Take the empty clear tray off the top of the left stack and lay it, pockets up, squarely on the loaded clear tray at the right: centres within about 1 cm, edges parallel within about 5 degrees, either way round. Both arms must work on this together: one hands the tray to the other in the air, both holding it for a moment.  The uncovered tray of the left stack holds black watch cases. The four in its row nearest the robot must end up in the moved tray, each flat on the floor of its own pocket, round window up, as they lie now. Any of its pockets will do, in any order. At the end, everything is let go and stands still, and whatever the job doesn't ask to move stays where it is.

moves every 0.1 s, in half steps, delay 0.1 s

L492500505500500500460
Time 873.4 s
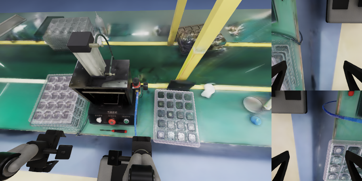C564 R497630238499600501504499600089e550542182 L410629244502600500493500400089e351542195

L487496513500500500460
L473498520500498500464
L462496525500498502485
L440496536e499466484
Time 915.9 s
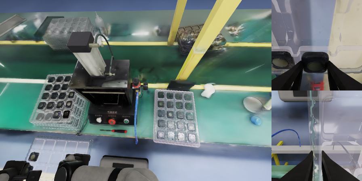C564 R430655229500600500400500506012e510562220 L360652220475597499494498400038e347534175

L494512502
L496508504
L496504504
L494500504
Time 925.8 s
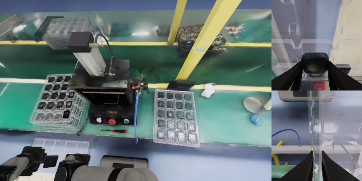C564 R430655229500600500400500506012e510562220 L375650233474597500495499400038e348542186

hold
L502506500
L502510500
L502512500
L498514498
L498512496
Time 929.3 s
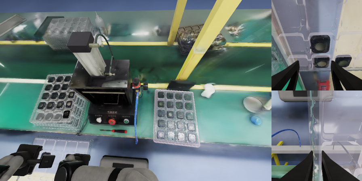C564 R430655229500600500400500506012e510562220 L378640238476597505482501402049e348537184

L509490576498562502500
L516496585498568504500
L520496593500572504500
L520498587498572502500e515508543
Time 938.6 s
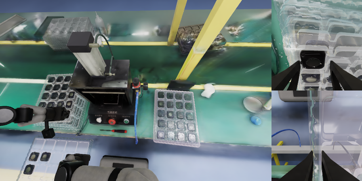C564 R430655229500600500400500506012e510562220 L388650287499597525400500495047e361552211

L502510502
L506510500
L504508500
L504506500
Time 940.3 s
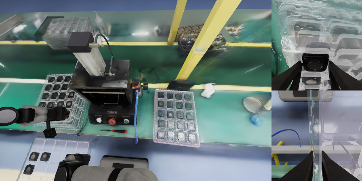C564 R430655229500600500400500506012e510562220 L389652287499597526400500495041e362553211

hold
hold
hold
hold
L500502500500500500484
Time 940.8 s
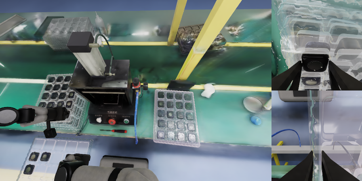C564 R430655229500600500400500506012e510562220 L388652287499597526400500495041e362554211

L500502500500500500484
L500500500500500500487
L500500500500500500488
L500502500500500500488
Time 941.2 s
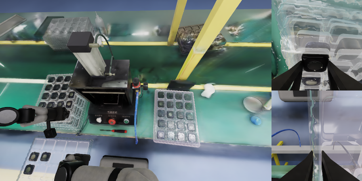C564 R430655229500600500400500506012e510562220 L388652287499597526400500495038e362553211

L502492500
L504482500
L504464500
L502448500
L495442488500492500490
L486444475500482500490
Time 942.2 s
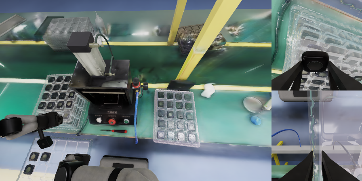C564 R430655229500600500400500506012e510562220 L387642270491597523408501460038e354541198

L462490384500426502490
L465488386500426502490
L466492384500426500490
L466492384500426500490
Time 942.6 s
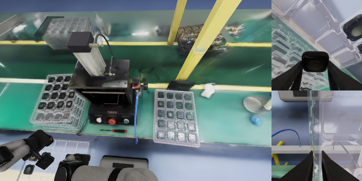C564 R430655229500600500400500506012e510562220 L382641249481597517435500424038e350535186

L468496384498428500490
L472498384498430500490
L480506409500444500490
L485512429500456498490
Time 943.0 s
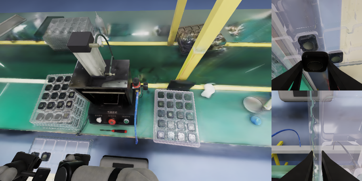C564 R430655229500600500400500506012e510562220 L377640227474597505480499402038e348532178

L492528462502476498490
L497540484500490500490
L498540496
L502530502e506512528
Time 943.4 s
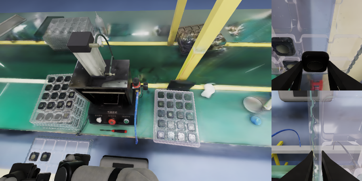C564 R430655229500600500400500506012e510562220 L375647218474597499495498400038e348535179

L501512508e507500516
L501498514
L503494518506502500490
L503496512
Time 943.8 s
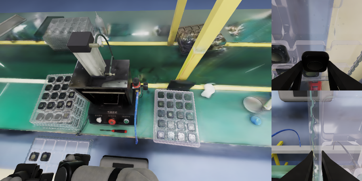C564 R430655229500600500400500506012e510562220 L374650217474596498496497400038e348536181

L505496510
L503498508
L502498506
hold
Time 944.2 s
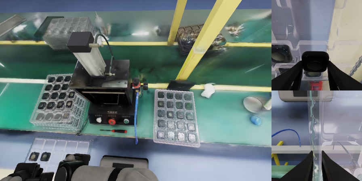C564 R430655229500600500400500506012e510562220 L375649218474597499496498400038e348536181

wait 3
L500504502
L498508502
L498512500
L494514496
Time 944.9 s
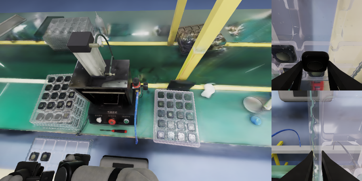C564 R430655229500600500400500506012e510562220 L375650220474597502495500400038e348537182

L496516494
L496516494
L495516492
L497516490
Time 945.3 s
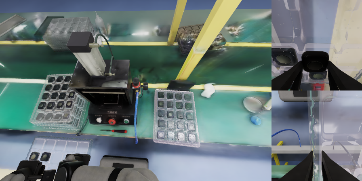C564 R430655229501600500400501506012e510562220 L375651221474597502494501400038e348538183

L495514488
L500500500500500500490
L500500500
hold
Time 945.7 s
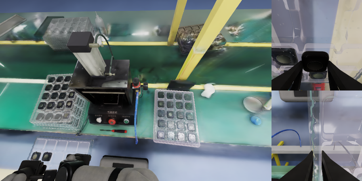C564 R431656229501600500400501506012e510562220 L375652221475597502494501400038e348539184

L500502494
L498502494
L498502494
L497498492
L495494490
L493496490
L487502489
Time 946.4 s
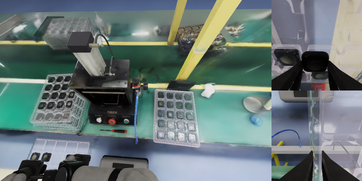C564 R430655229501600499400501506012e510562220 L376651221475597504494502400038e348539183

L491506487
L493504490
L493504492
L493504490
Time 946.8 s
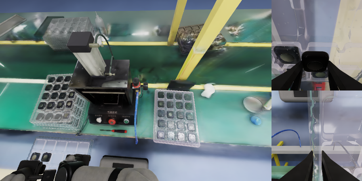C564 R430655229501600499400501506012e510562220 L375651221475597504494502400038e348538183

L493504490
L493504490
L496502494
L498502496
L498502496
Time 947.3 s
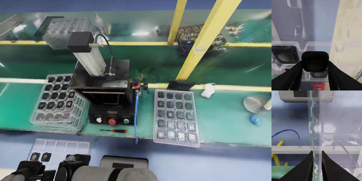C564 R430655229501600499400501506012e510562220 L375652220474597503494502400038e348538183

hold
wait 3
L500502496
L500506494
L499508492
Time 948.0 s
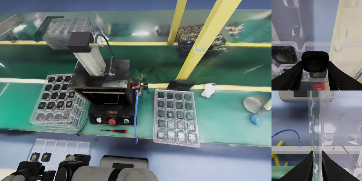C564 R430655229501600499400501506012e510562220 L375652220474597503494501400038e348538183

L500506494
L500506498
L500508502
L500510502
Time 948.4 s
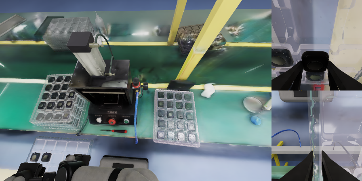C564 R430655229501600499400501506012e510562220 L374654218474597503494501400038e348539183

L500510502
L500506502
L500500500
L500500500
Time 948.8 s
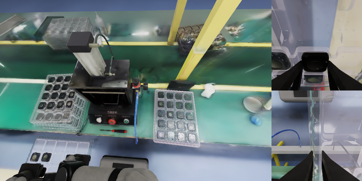C564 R430655229501600499400501506012e510562220 L374655218474597503494501400038e348540183

hold
hold
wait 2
L500500502500500500514
L500500500500500500509
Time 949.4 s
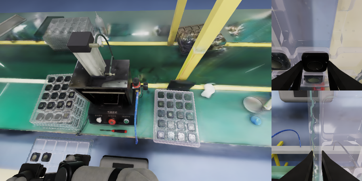C564 R430655229501600499400501506012e510562220 L374655218474597503494501400039e348540183

L500500500500500500506
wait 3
L500492500
L500484500
L502470502
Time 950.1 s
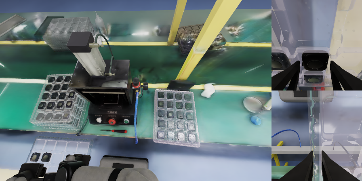C564 R430655229501600499400501506012e510562220 L374655218474597503494501400047e348539183

L500460498
R508496501500498500490 L498438500
R518494503500496500490 L498420500
R532488502500490500490 L480416495
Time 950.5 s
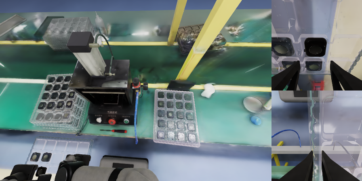C564 R432655229501600499400501506012e511560220 L374643218475597502494501400047e349531174

R540482503500486500490 L459422491
R566476502500484502490 L434444478
R590472498500482502490 L426462475
R622470492500486498490 L436480474
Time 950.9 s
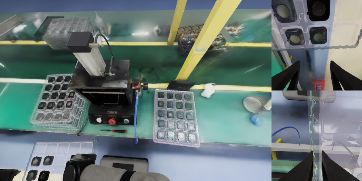C564 R442650230498600500400498496012e519552216 L365632215476597504493502400047e352522158

R635472485498488498490 L447488479
R641472477498492498490 L469492486e509502459
R641472477 L475492490e508504465
R638474471498504500490 L484490505
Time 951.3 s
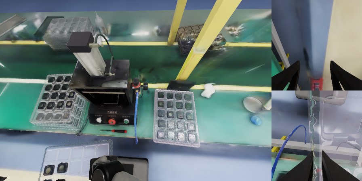C564 R465645228499600500400499490012e532540205 L357631210475597502495501400047e354519150

R636476467498506500490 L499492512
R638478465498510500490
R636478461498512500490
R634480459498516502490
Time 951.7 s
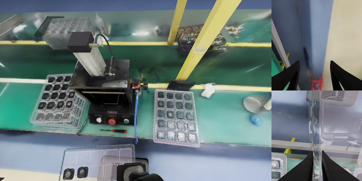C564 R495640222498600500400498496012e542528184 L356631211474597503494501400047e355520148

R634482459498518500490
R638486459496522500490
R637486457496526500490
R633490453498530500490
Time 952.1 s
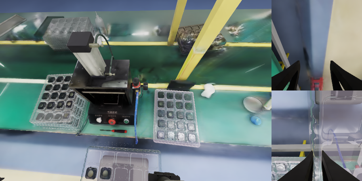C564 R521637216498600500401498511012e545523167 L356631211475597502494501400047e355520148

R631492451498532500490
R631494451496536502490
R629496451496540502490
R621502454496548502490
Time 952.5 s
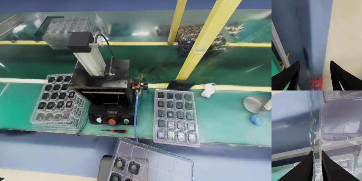C564 R548635208498600501406498535012e546522157 L356631211475597502494501400047e355520148

R614508459496552502490
R589512474498554504490
R573516481498554502490
R548522497498554502490
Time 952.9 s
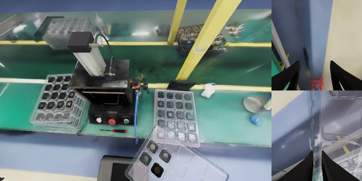C564 R567637203496600500426497567012e547523156 L356630211475597502494501400047e355520148

R543526511500556498490
R520530527500554498490
R504534536498554498490
R484538555498554500490
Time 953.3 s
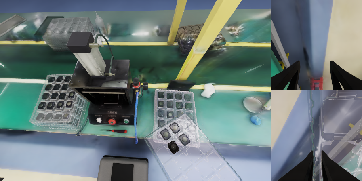C564 R573642207498600502457497590012e548526161 L356630211475597502494501400047e355520148

R472540568498554500490
R449546583498550500490
R432550597498548500490
R430546593498538502490
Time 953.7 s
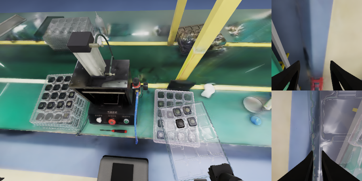C564 R566649224500600503495497600012e549531170 L356630211475597502494501400047e355520148

R435540582498530502490
R455532555498520500490
R468524538498512500490
R483516523498508498490
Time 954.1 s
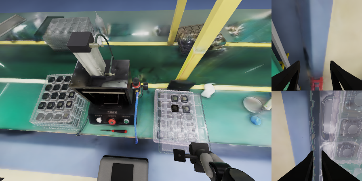C564 R554655239498600503509497600012e548537180 L356630211475597502494501400047e355520148

R495510518498506498490
R500506506
hold
R504502496
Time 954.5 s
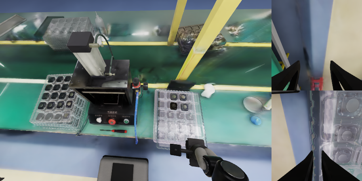C564 R554657241498600503511497599012e548539182 L356630211475597502494501400047e355520148

R504502496
R504502498
hold
hold
hold
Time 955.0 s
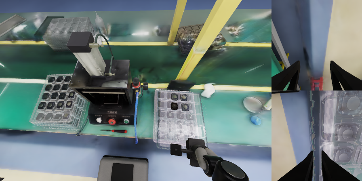C564 R554657241499600503511498599012e548539182 L356630211475597502494501400047e355520148

hold
R498502502
R496502506
R495504510
R495502510
R495502512
R495502512
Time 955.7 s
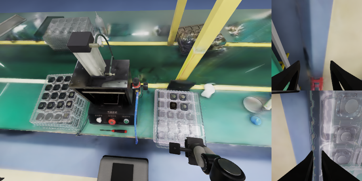C564 R553658242499600502511498599012e548540183 L356630211475597502494501400047e355520148

R495504512
R495504512
R495504512
R495502512
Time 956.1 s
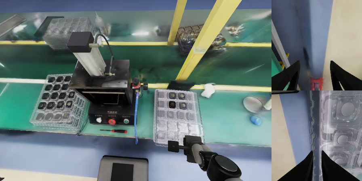C564 R552658244499600502511498599012e547541185 L356630211475597502494501400047e355520148

R495504512
R495504512
R495504510
R495504510
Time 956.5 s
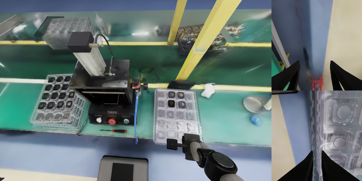C564 R551659246499600502511498599012e547542187 L356630211475597502494501400047e355520148

R497506510
R499508508
R498510506
R498510504
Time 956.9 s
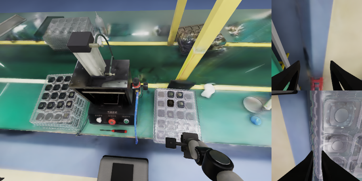C564 R551661247499600502512498599012e546543188 L356630211475597502494501400047e355520148

R498508506
R500508506
R502510506
R500510506
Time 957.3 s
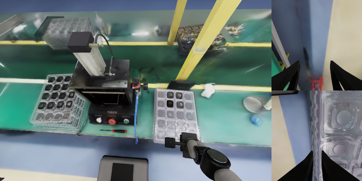C564 R551663247499600501512499599012e546545189 L356630211475597502494501400047e355520148

R498512506
R498510506
R498510504
R498512504
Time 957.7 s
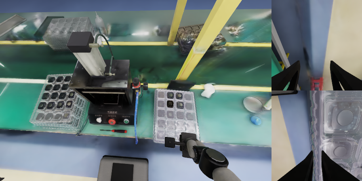C564 R551665247499600501513499599012e546546189 L356630211475597502494501400047e355520148

R498512504
R500500500500500500490
hold
hold
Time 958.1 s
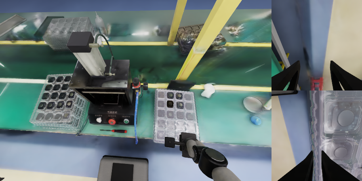C564 R551665247499600501513499599012e546547190 L356630211475597502494501400047e355520148

R500498498
R500496498
R500496496
R498500496
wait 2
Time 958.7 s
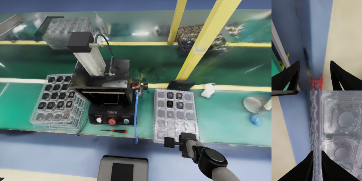C564 R550665247499600501513499599012e546546189 L356630211475597502494501400047e355520148

hold
R500498500500500500521
R500498500500500500521
R500498500500500500518
hold
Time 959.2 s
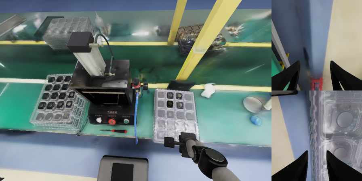C564 R550665247499600501513499599030e546546189 L356630211475597502494501400047e355520148

hold
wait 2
R500492500
R500482498
R504464498
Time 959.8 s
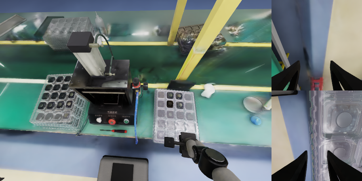C564 R550663248498600502512498599031e546544188 L356630211475597502494501400047e355520148

R504454498
R505432486
R502414474
R504414446
